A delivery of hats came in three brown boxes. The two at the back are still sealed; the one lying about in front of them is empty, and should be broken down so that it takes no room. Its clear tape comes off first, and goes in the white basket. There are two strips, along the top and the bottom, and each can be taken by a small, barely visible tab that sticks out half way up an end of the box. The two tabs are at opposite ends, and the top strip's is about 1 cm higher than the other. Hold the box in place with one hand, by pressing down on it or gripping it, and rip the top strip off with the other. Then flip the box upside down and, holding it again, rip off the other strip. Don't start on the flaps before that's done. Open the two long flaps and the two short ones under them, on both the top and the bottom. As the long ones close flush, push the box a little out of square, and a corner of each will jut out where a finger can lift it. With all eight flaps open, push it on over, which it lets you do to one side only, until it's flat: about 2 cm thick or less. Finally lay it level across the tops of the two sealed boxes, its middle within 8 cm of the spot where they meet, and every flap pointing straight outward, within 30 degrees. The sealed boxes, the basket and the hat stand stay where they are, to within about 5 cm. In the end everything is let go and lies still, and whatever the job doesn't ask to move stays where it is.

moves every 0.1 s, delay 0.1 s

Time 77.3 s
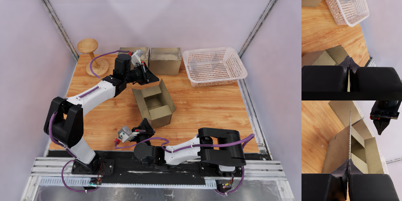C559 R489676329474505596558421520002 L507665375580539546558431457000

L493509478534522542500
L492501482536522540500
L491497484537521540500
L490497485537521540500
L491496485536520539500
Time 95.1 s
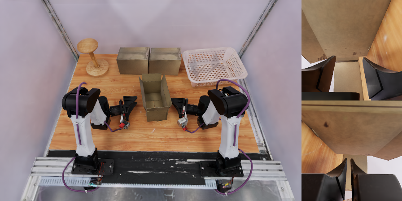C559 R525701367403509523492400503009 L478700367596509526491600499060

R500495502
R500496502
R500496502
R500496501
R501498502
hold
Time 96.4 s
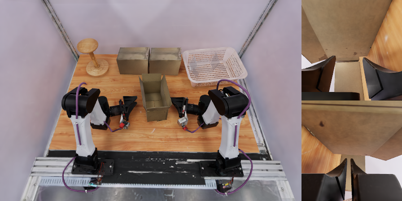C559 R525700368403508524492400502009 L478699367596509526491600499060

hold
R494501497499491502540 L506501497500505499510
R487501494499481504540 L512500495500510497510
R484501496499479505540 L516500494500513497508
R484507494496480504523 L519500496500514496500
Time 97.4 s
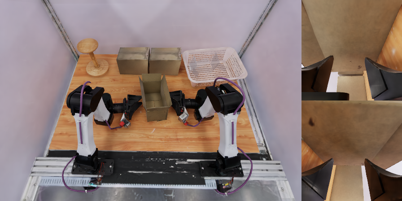C559 R518698370400502502498400497069 L486697365600503506496600503069

R486508480497489500500 L515506498498507499500
R487509481496490500500 L513506497498505499500
R487509481496490500500 L514506497498505499500
R487507481495491499500 L513503496497505500500
R488505482495492499500 L513501496496505500500
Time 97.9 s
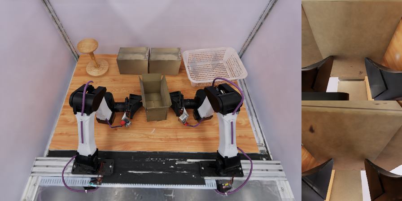C559 R517697368400501498499400497069 L488697366600502503498600504070

R488497481491492499500 L514493495491506501500
R489489481487493498500 L514486494486507501500
R489476480472494497500 L514472495469507502500
R489466479460495497500 L515463495456508502500
R489465480447495497500 L514463494444507502500
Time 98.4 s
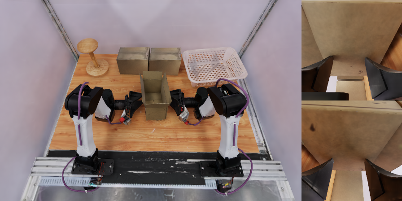C559 R517690368400502499498401511069 L488689367600503503498599488070

R489472480438495497500 L514469494437507502500
R488485481431494497500 L513482492432506503500
R488490485429495497500 L512488491431506503500
R488491488430495498500 L512488492431506502500
R488489488431495498500 L512486492433505502500
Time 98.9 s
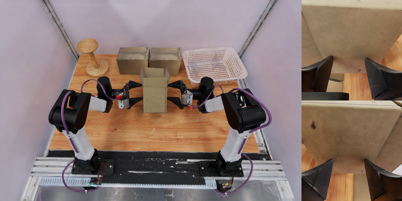C559 R517678368400501501500428570069 L489679369600503502500569428070

R488489488431495499500 L512485493434505501500
R488487488432495499500 L512483494435505501500
R488485490433496499500 L512482495436504501500
R488486491434497499500 L512483497437503501500
R487488493434497499500 L512486499437502502500
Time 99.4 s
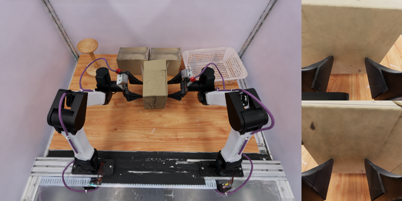C559 R517672370400501500500495600069 L489673370600502500500502400070

R487491494433498499500 L513489501436502502500
R487496495433498499500 L513494502436501502500
R487500495432499499500 L513498503435500502500
R487504495433499499500 L513502503436499502500
R487505497434500500500 L514504505438499501500
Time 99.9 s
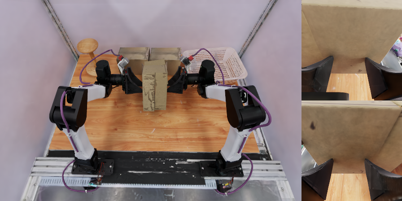C559 R517669370400501500500563578069 L489670370600502498500435424070

R486511498435500500500 L515510505439499501500
R485516498437500500500 L516515505441498501500
R482523496442498499500 L519524503445500503500
R479528494448496499500 L522531500450502504500
R481524495467498500500 L522533503468502504500
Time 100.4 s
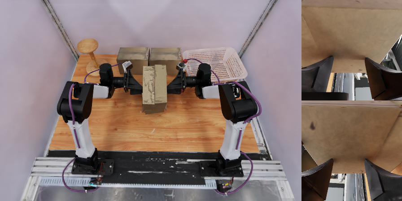C559 R517676370400502498501599515069 L489677369600501495501401486070

R484519496485501501500 L522531506485502503500
R485507495496503501500 L524523510498501503500
R486502492500504502500 L525520513502500503500
R485502489499504502500 L527523514502500504500
R484502487497503503500 L528526513502501505500
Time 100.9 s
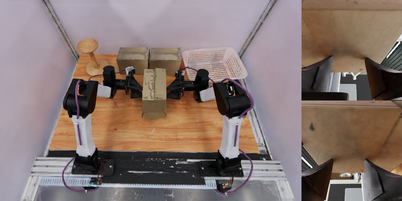C559 R517681369400501500501600498069 L489682371600501491501400497070

R484503488498503502500 L527525512501500504500
R484504490499504502500 L525523511500499504500
R484506492501503501500 L522522508499498504500
R484507494 L519518509500496503500
R485506496503502500500 L517515510500495503500
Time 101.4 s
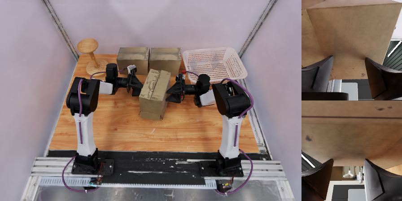C559 R518682365400500500500600495069 L490684374599502490501400497070

R486508497503502500500 L515514511500495502500
R487509497 L513515511499495502500
R487510496502502499500 L511514511499495501500
R488511496502501499500 L509513512499494501500
R489512496503501498500 L507511511500494500500
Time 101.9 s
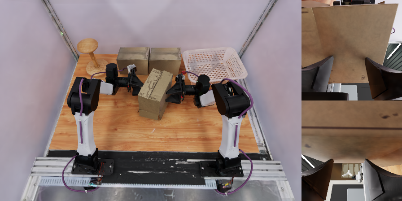C559 R517683364400500500500600497069 L491685377600502494502400498070

R491512496 L505509510500495500500
R494513496 L503509509500496500500
R496511496501501498500 L501508508499496500500
R498511496 L500509509499496500500
R502509496 L495510509499496500500
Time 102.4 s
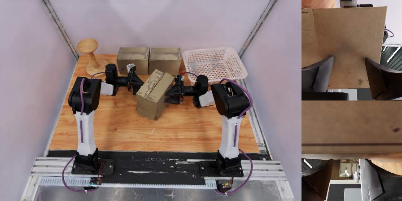C559 R516685364400501500501600500069 L491684379600502497502400498070

R505507496 L490512509499496500500
R505506496 L491512508499496500500
R504505496 L493512507499497500500
R503505495 L496512505
R503504495 L498513504
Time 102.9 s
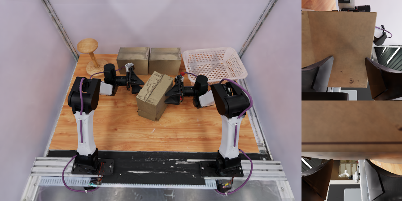C559 R516685364400501500501600499069 L489684380600501499501400498070

R503504495 L499512503
R503504496 L499512503
R502503497 L499510503
R502501498 L499506503
R501499499 L499501503
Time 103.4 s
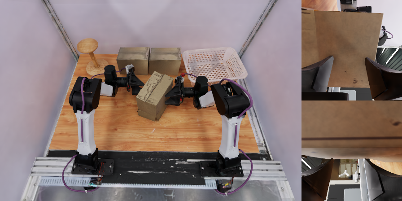C559 R517687363400502500502600499069 L489687380600502499502400500070

R501499499 L499499503
R500498499 L500499502
R500498499 L500499502
R500498499
hold
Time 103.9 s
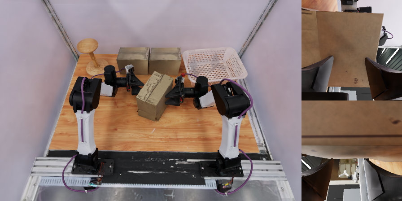C559 R517687363400502500502600500069 L489687380600501499501400499070

hold
hold
hold
R504495498514501499460 L495494499516499501468
R508490497530502498460 L490488497531498502468
R512482498539504497460 L485481495541497503476
